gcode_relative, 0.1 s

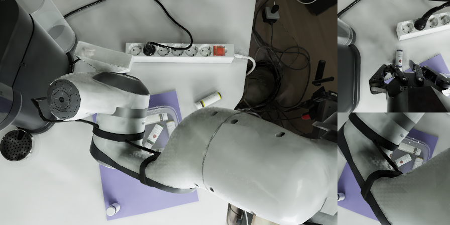R 744 -123 24, -1 -37 -93, -100 -2 1, 56. Camera 537 54 798, 6 -19 -98, -95 -31 0

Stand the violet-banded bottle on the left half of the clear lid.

G4 P0
